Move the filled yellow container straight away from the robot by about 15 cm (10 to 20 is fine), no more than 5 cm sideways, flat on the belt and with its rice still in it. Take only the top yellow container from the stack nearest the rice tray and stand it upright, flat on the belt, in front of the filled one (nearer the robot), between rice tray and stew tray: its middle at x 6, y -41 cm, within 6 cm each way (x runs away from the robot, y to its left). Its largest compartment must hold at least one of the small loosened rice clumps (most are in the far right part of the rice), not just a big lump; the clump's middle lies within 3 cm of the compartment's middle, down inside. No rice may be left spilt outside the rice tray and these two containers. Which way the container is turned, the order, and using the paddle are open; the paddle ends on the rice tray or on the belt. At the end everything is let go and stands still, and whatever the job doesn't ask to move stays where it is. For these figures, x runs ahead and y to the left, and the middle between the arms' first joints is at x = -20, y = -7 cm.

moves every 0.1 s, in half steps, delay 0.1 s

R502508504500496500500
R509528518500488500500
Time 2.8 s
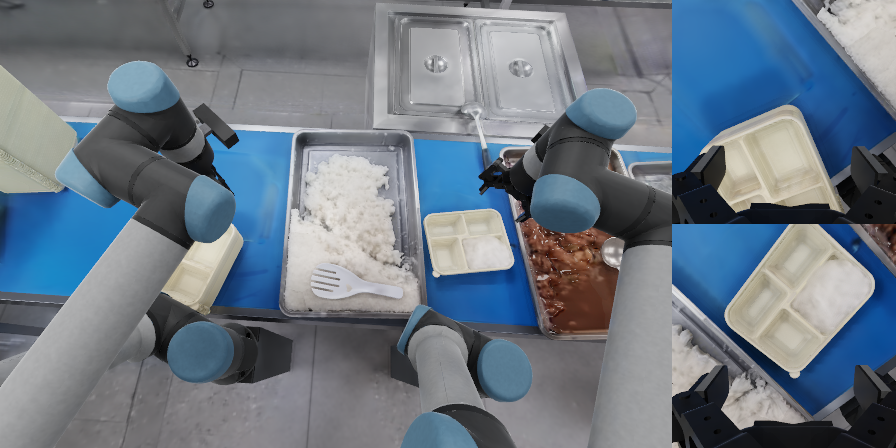C569 R590665321500600500571500429085 L435661331500600502571502429085

R518560533500474500500
R527600551500456500500
R534640562500440500500
R538674566500428500500
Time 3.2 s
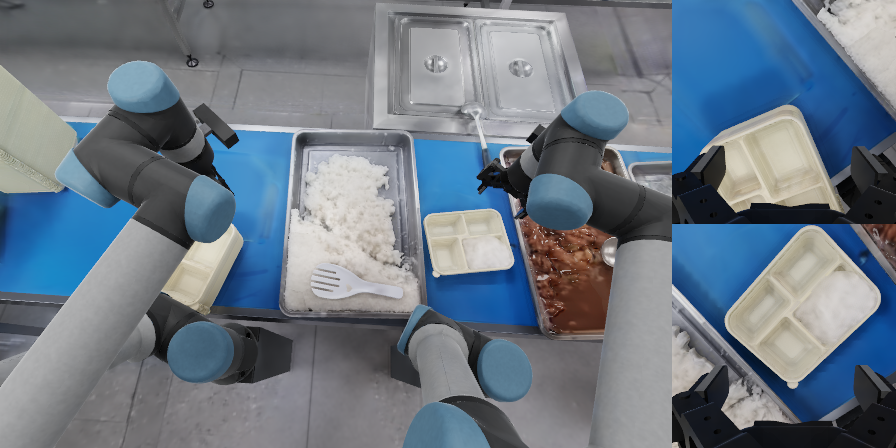C569 R592670325500600500577500436085 L435661331500600502571502429085

R536698562498418500500
R531710550498412500500
R524712535498410500500
R515704519498414500500
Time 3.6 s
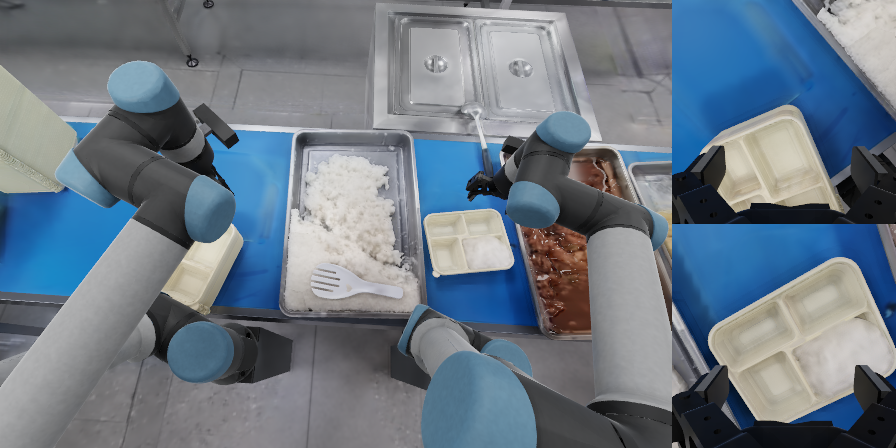C569 R596692333500600501593500464085 L435661331500600502571502429085

R508684506498422500500
R502654496498434500500
R497616490498450500500
R497576488498468500500
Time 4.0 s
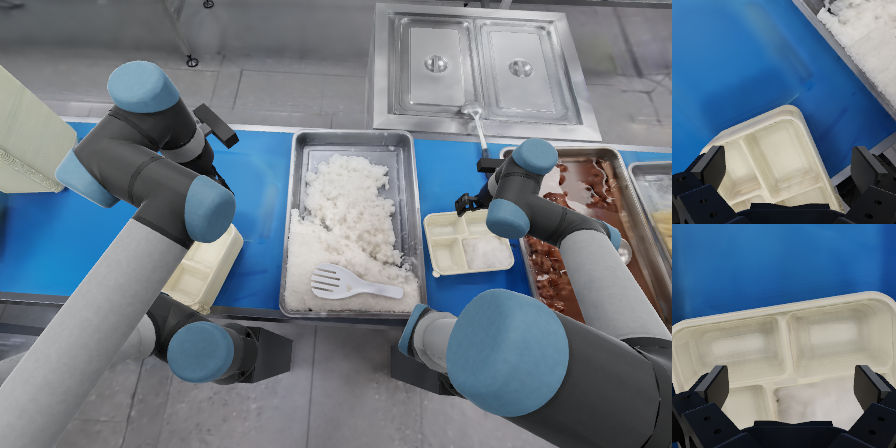C569 R598714336500600500600500497085 L435661331500600502571502429085

R497546490498480500500
R497526490498490500500
R498516492
R498510494
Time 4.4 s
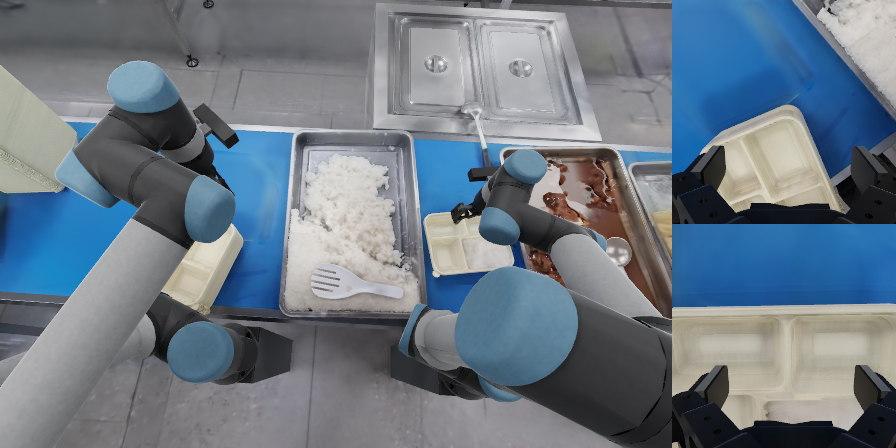C569 R598720335500600500600500507085 L435661331500600502571502429085

R498508494
R498506494
R498504496
hold
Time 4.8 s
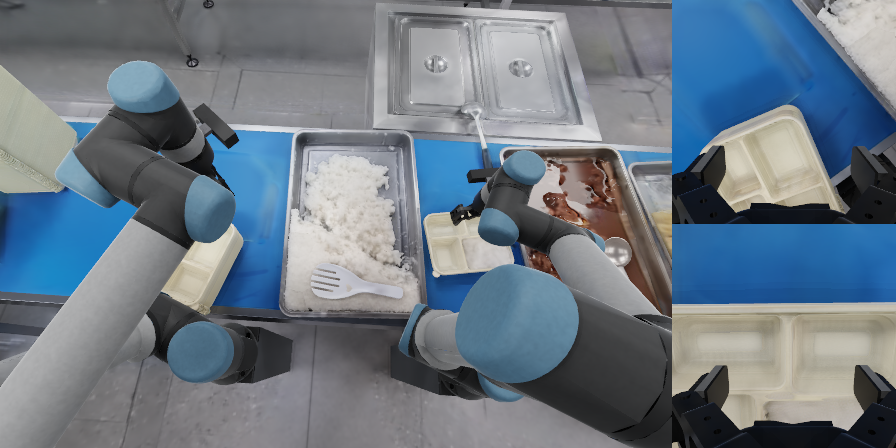C569 R597721334500600500600500508085 L435661331500600502571502429085

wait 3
L486510495500496500500
L447538479500488500500
L395580452498476500500
L345626417498462500500
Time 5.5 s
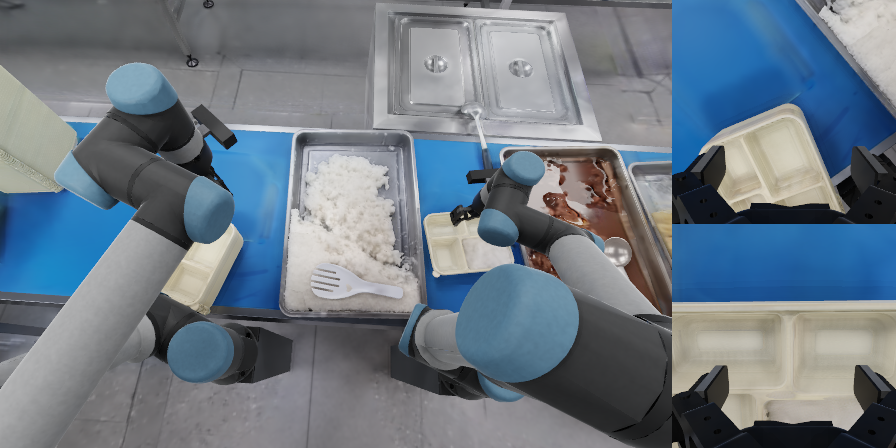C569 R597722334500600499600500508085 L433663331500600502572502431085

L311666379498450500500
L346640393498458500500
L346656369498456498500
L359658356498456498500
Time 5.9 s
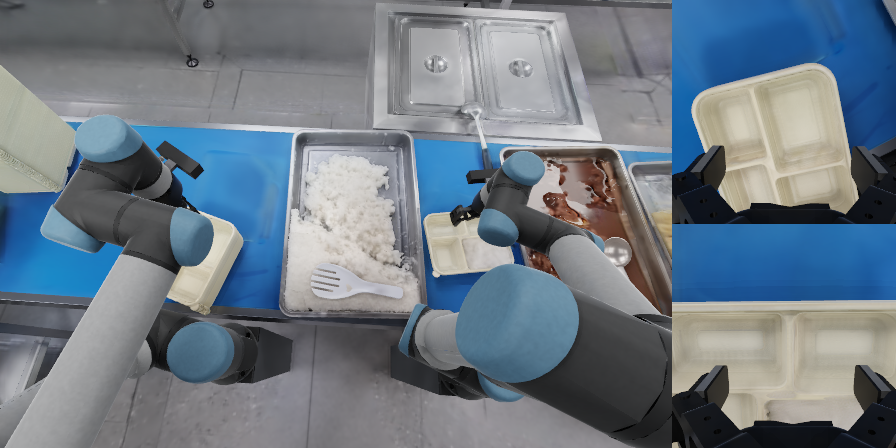C569 R597722334500600499600500508085 L414679320499600501583501444085

L395626382498464498500
L409622381498466498500
L434596402498474500500
L456570428498482500500
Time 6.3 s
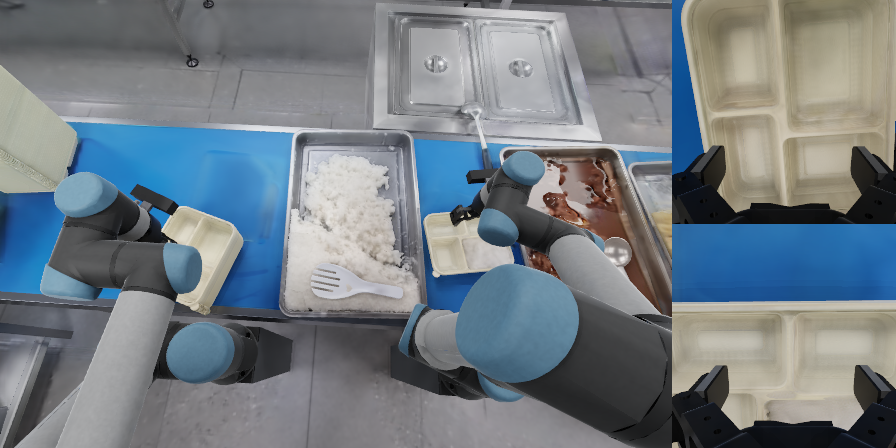C569 R597722334500600499600500508085 L399695305500600501591500458085

L473544453500488500500
L487526475500494500500
L493514486
L498508492
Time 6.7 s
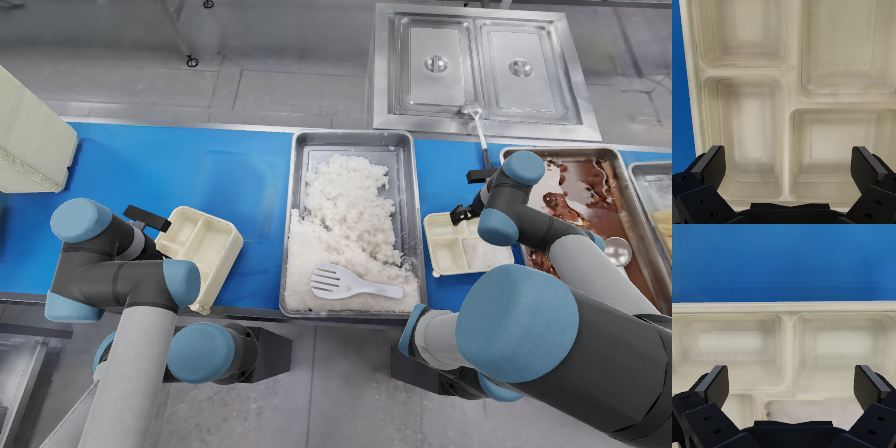C569 R597722334500600499600500508085 L395701299500600500593500463085

L498504496
L500504496
hold
hold
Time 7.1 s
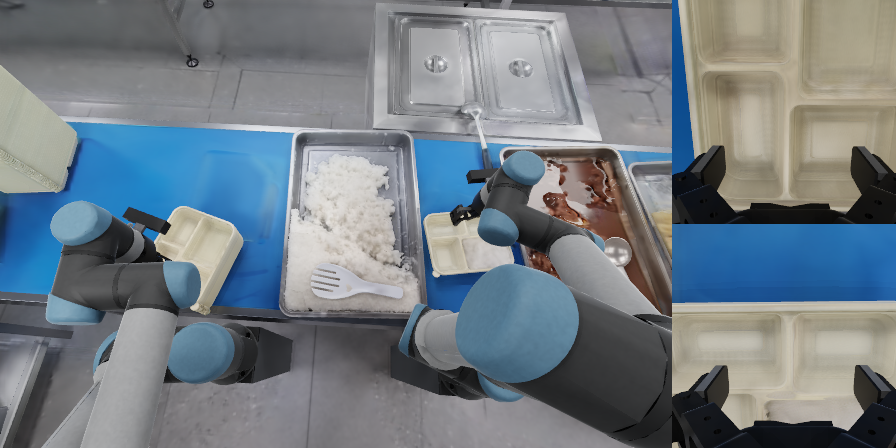C569 R597721334500600499600500508085 L395702298500600500593500464085

hold
hold
hold
R500512500500500500470 L500510500500500500470
R500524500500500500470 L500522500500500500470
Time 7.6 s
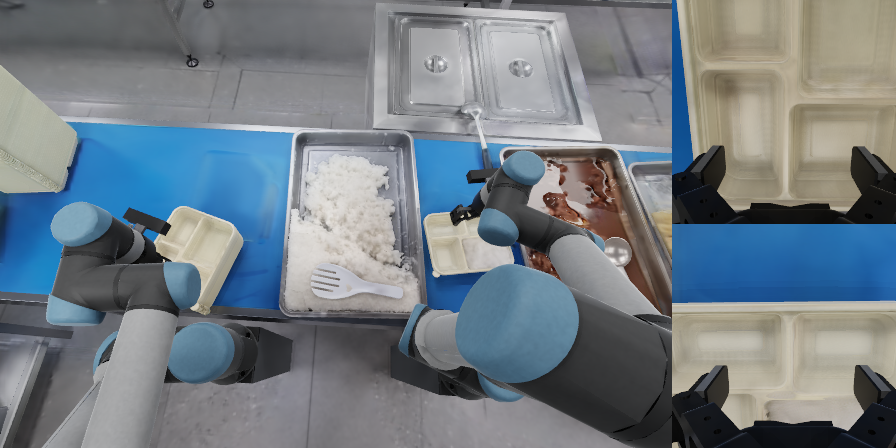C569 R597721334500600500600500508085 L395702298500600500593500464085

R500532502500500500470 L498528500500500500470
R500540500 L498538500
R498546498500500500467 L498542500498500500471
R498550498500500502481 L500546500498500500486
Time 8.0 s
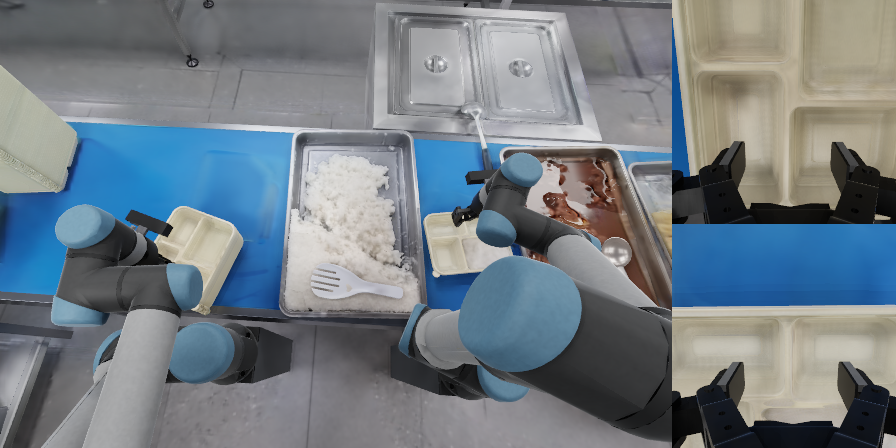C569 R598724335501600500600499508059 L395705298500600501593500464057

R498548496500500502490 L500544500498500500490
R498542496500500502490 L500538498500500500490
R498538496498500500495 L500534498
R500530496 L500526498
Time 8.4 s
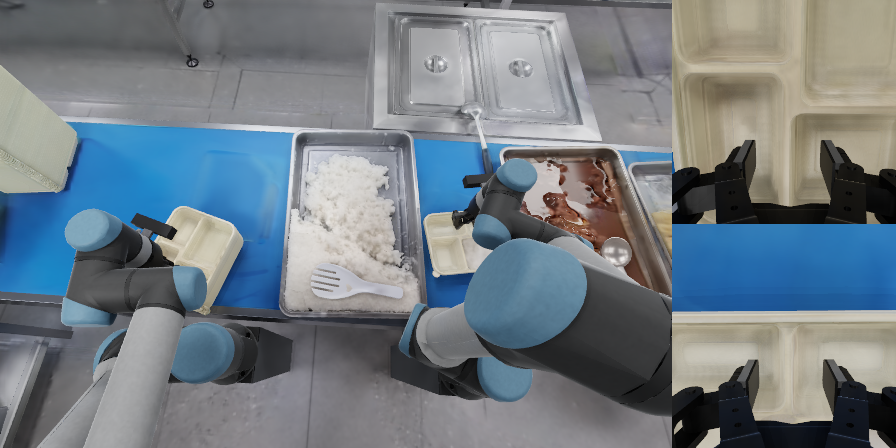C569 R597729335500600501600500508045 L395710298500600500593500463045

R500524496 L500520500
R500518494498500500460 L500514500498500500460
R498512494498500500460 L500510500498500500460
R498510494500500500460 L500506500498500500460
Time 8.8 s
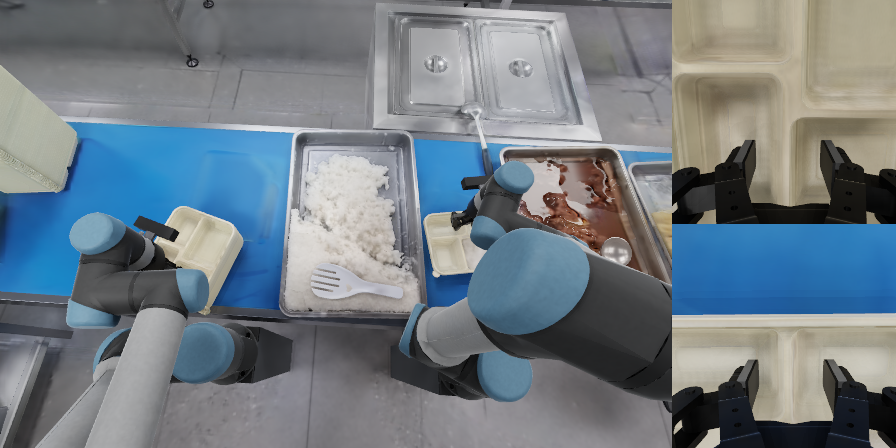C569 R598731335500600500600500508045 L395712298500600501593500463045

R498508494
R498506496500500500462 L500502500500500500466
R500506496498500500476 L500502500500500500481
R500504496498500502484 L500502500500500500483
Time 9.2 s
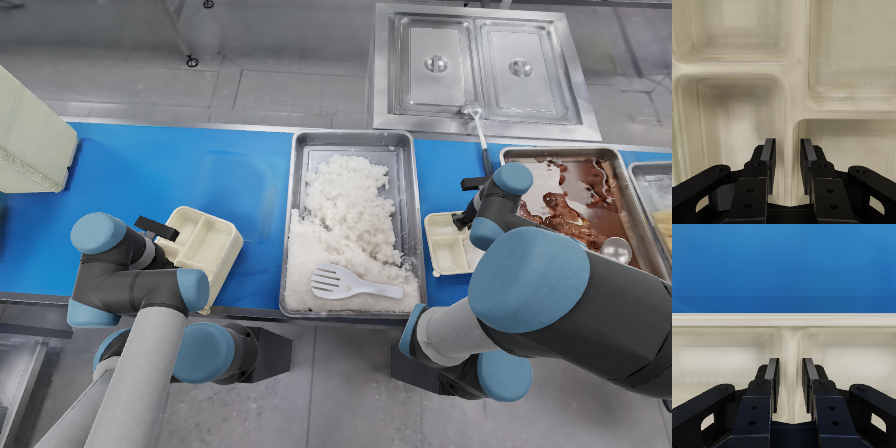C569 R597732335501600501600499508016 L395713298500600500593500463018

R500504496498500502484 L500502500500500500483
R500504496498500502484 L500502500500500500483
R500502496
R500502496
R500502496
R500502496
R500502496 L500500498
R500500496 L500498498
L500486498
R500498496 L500474498
R500496496 L500464498
R500496496 L500458500
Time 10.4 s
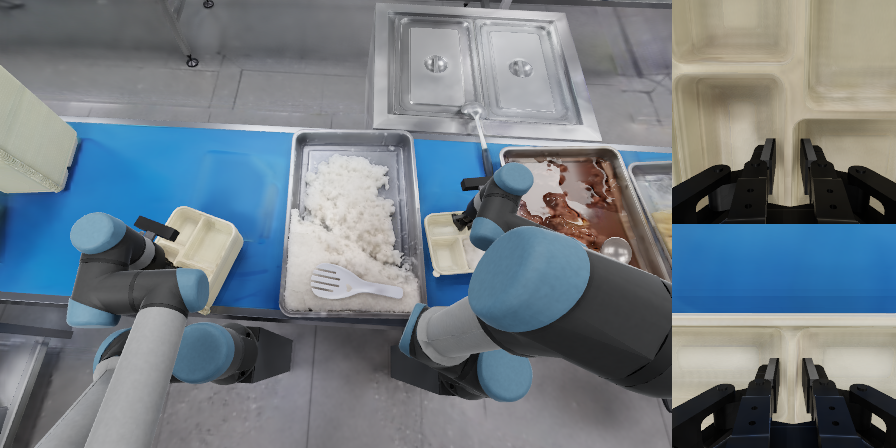C569 R597732335500600501600500508016 L395712298500600500593500463018

R500494496 L500458502
R500494498 L500458502
R500494498 L500462502
R500492500 L500464502
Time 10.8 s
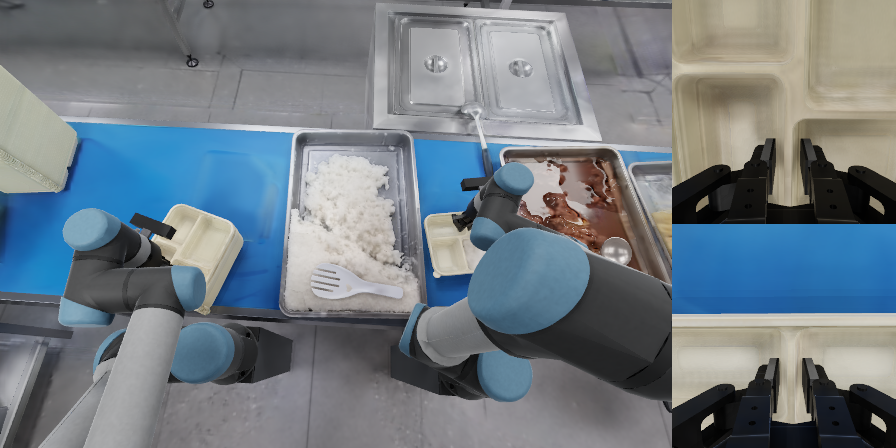C569 R597732334500600500600500508016 L395708297500600500593500463018

R502492502 L500468502
R502490502 L500470502
R502490504 L500470502
R502490504 L500472502
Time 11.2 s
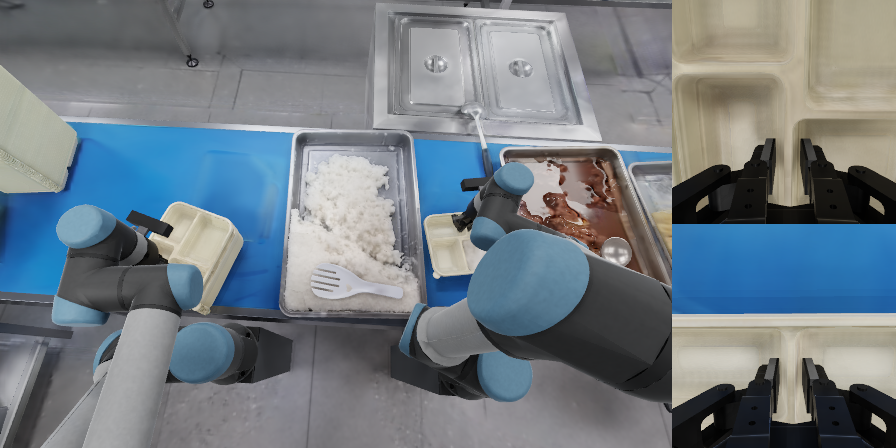C569 R597732334499600499600501508016 L395705297500600500593500463018

R502490504 L500474502
R502490504 L498476502
R504490506 L498478502
R504490506 L498480502
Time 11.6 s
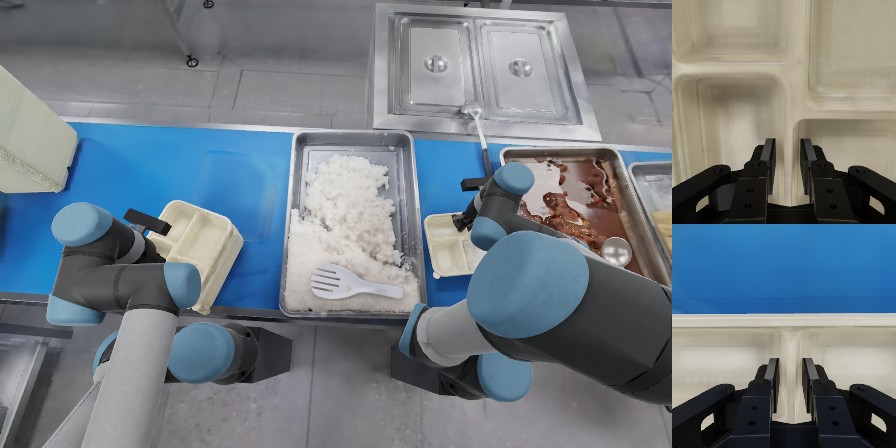C569 R597731334499600499600501508016 L395702297500600500593500463018

R504490506 L500480502
R502492504 L500482502
R502494502 L500482502
R500496502 L500484502
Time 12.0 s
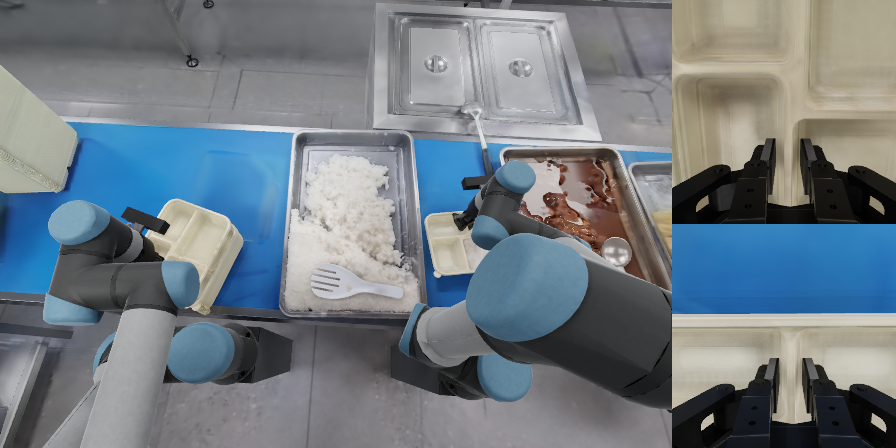C569 R597730334500600500600500508016 L395701297500600500593500463018

L500484502
R500498500 L500484502
L500484502
L500486502
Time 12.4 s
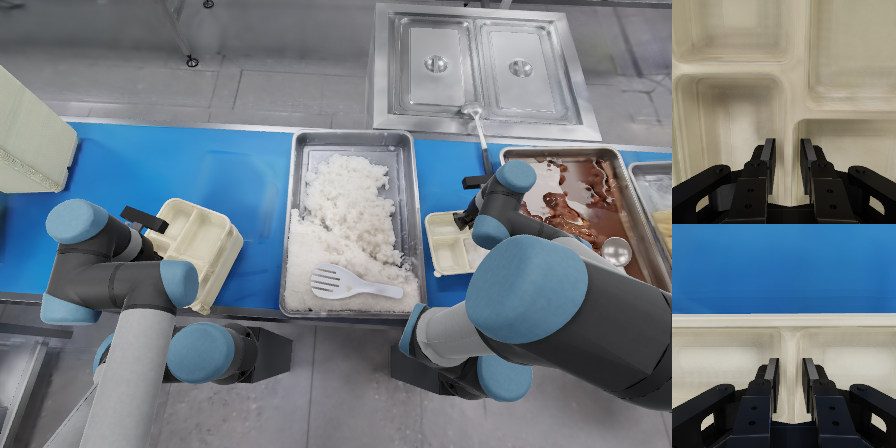C569 R597730335500600500600500508016 L395699297500600500593500463018

R500498500 L500486502
L500486502
L500486502
L500484502
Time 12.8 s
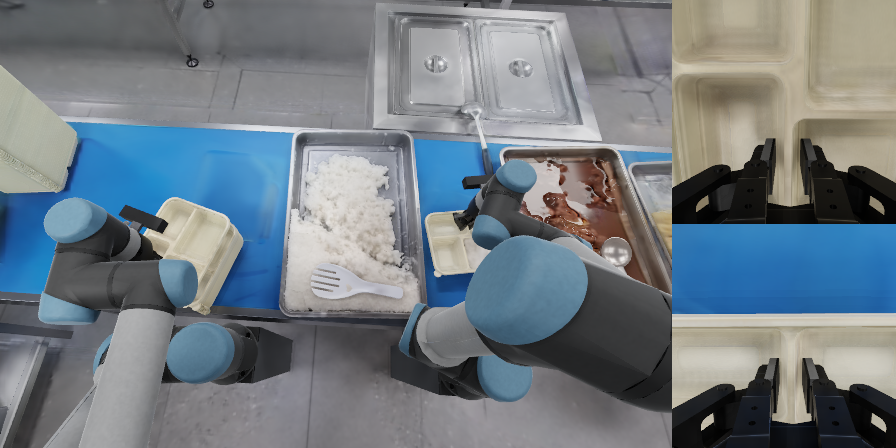C569 R597730334500600500600500508016 L395699298500600500593500463018

L500486500
L500488500
L500490500
L500492502
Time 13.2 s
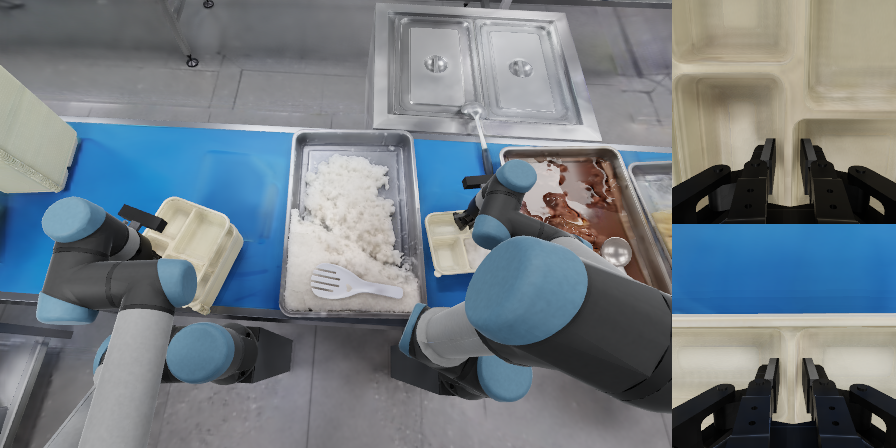C569 R597729334500600500600500508016 L395698297500600500593500463018

L500492502
L500494502
L500496502
hold
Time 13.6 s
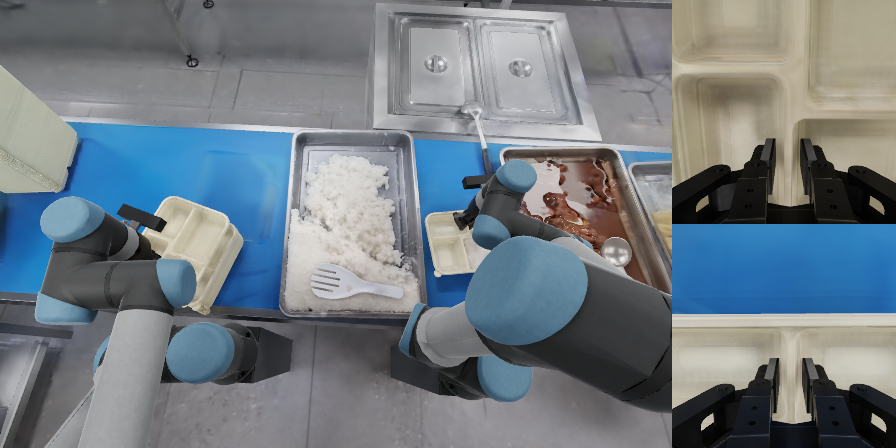C569 R597729335500600500600500508016 L395697298500600500593500463018

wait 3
R503498516500502500490
R509494558500506500490
R513494613500512500490
R511498660500516500490
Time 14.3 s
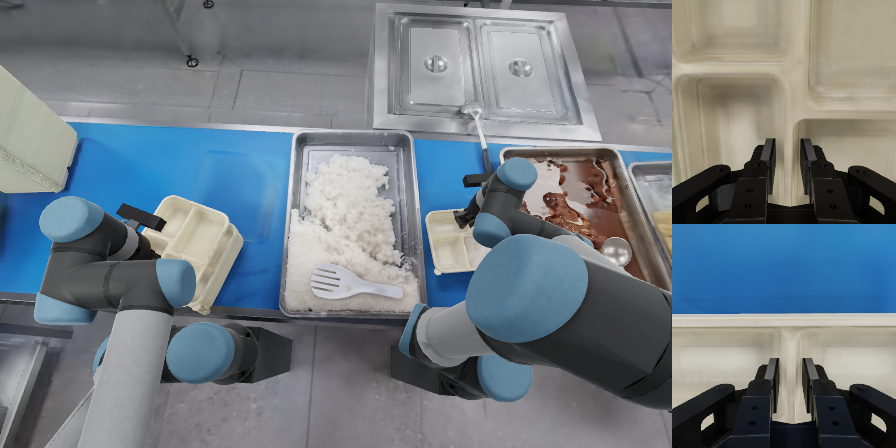C569 R598729337500600500600500507016 L395697298500600501593500463018

R507504682500516500490
R501508662500514500490
R497508616498510500490
R496508572498506500490
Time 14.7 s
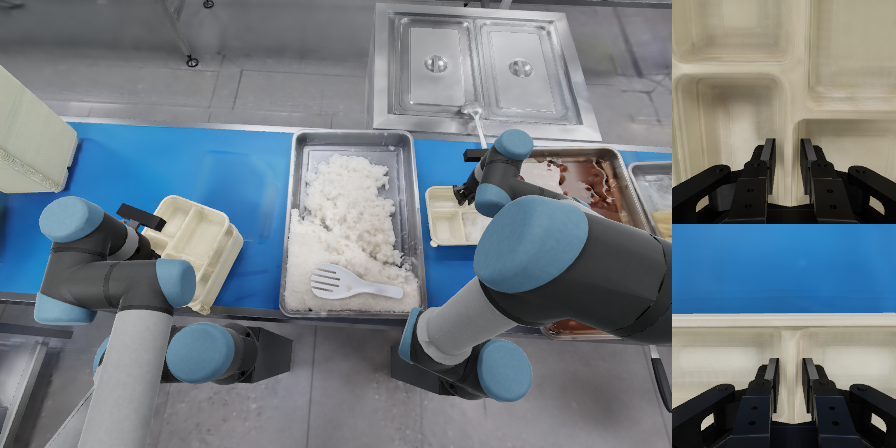C569 R600728356500600501600500501016 L395697298500600501593500463018

R496506538
R497506516
R496506506
R496506502
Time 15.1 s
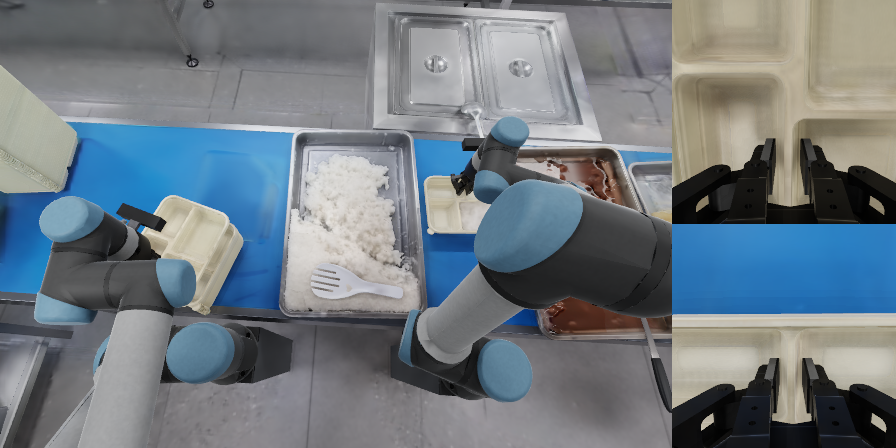C569 R599729363500600500600500498016 L395697298500600501593500463018

R496504500
R498502498
hold
hold
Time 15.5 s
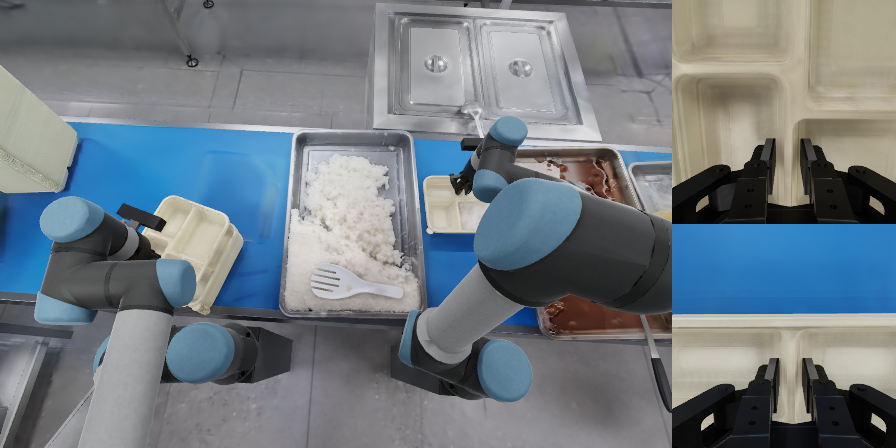C569 R599729363500600500600500499016 L395697298500600500593500463018

hold
R500500500
R500502500
R500508500
R500514500
R500516500
R500516498
R500512498500500500529
R500508498500500500529
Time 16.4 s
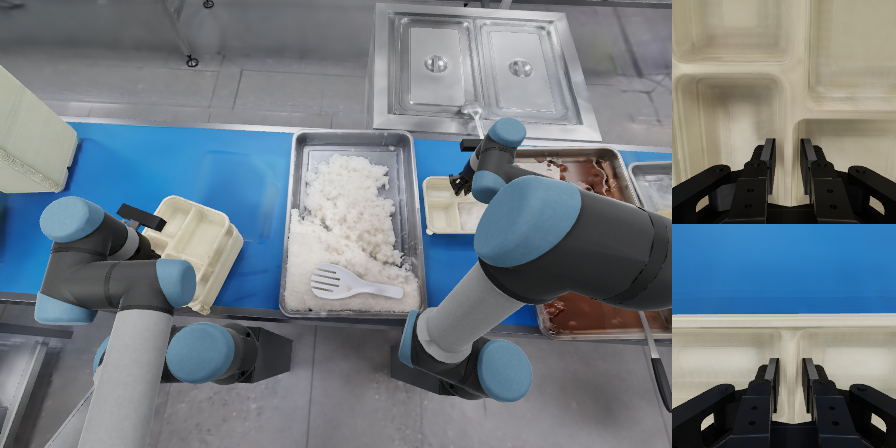C569 R599731363500600500600500499016 L395697298500600500593500463018

R500506498500500500529
R500504498500500500529
R500502498500500500526
R500502498500500500512
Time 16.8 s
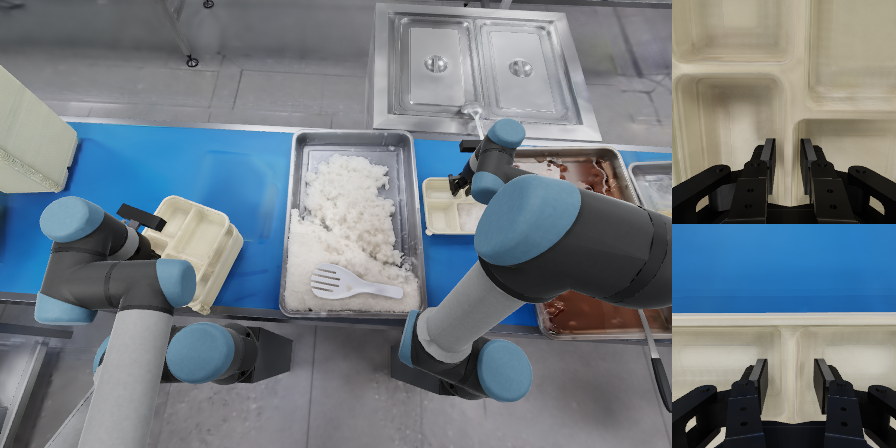C569 R599731363500600500600500499039 L395697298500600500593500463018

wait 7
R500488502
R500476502
R500464502
R500454502
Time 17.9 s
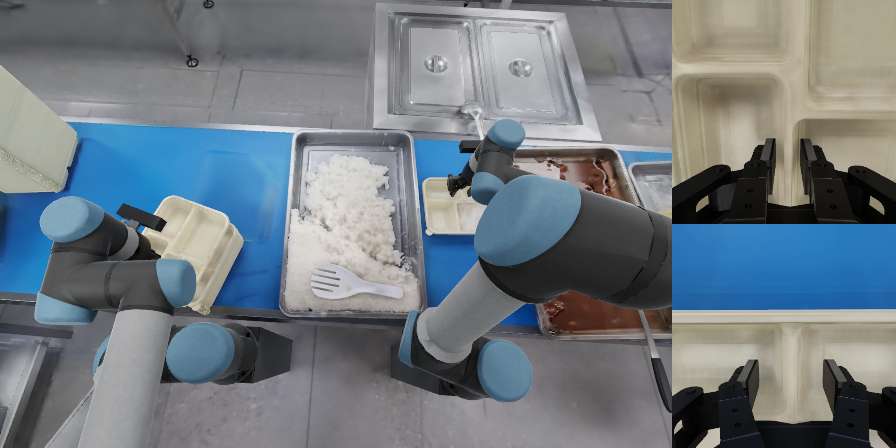C569 R599731363500600499600500499045 L395697298500600500593500463018

R502450502
R502446504502500500540
R502446504502500500540
R502446504502500500540
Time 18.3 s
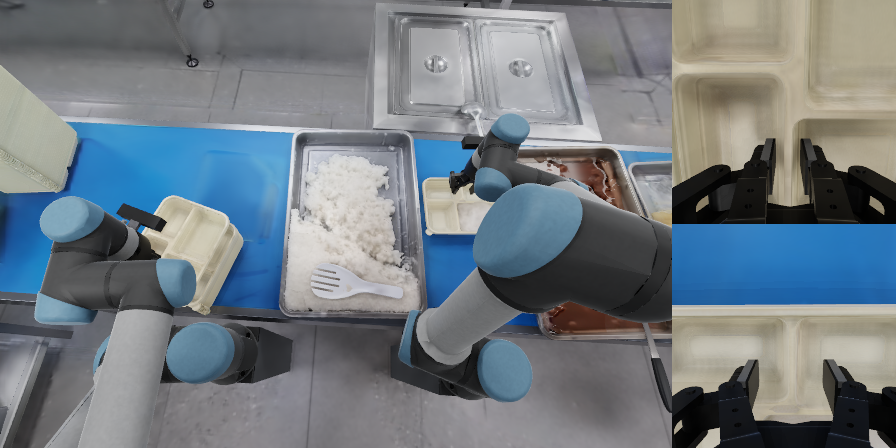C569 R599726363500600499600500499045 L395697298500600500593500463018

R502458504502500500540
R500468504502500500533
R500478504502500500519
R500486504502500500506
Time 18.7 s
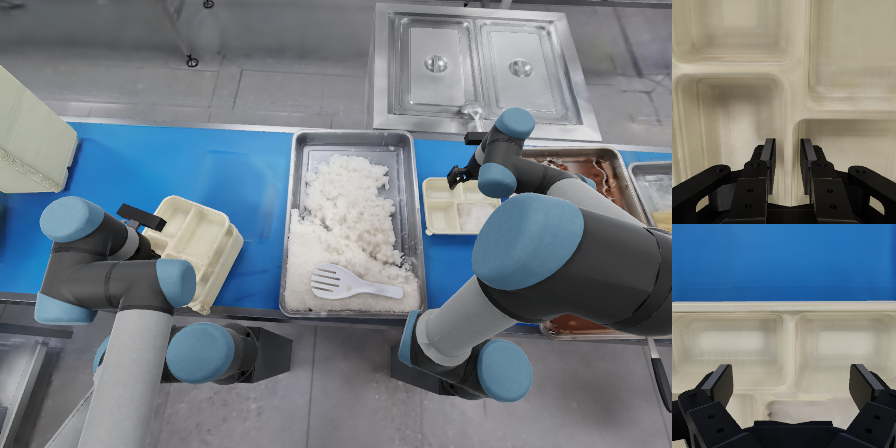C569 R599722363500600499600500499082 L395697298500600500593500463018

R500490504
R500492504
R500492504
R500494504
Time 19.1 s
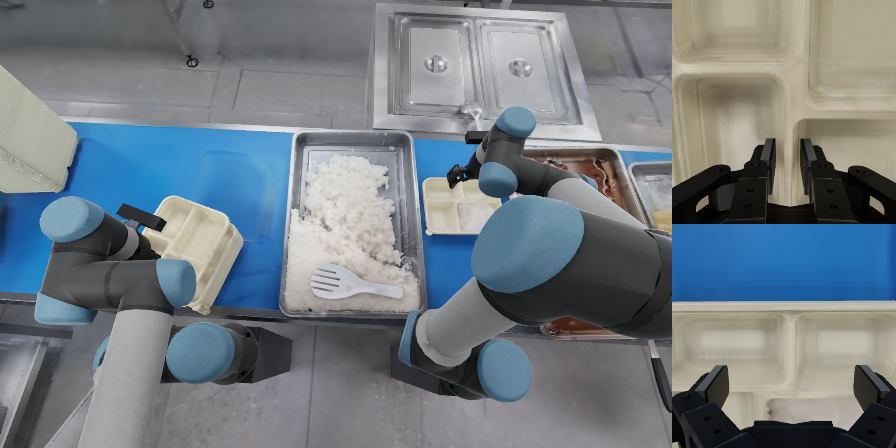C569 R599721363500600500600500499085 L395697298500600500593500463018

R500496504
hold
hold
hold
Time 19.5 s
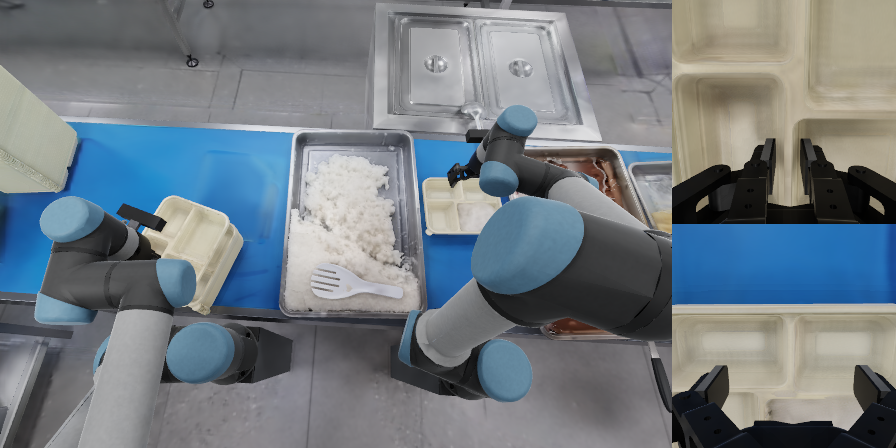C569 R599720363500600500600500499085 L395697298500600500593500463018

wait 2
R496496500
R488476505498498500500
R475444511500494500500
R455404519500488500500
R435360520500482500500
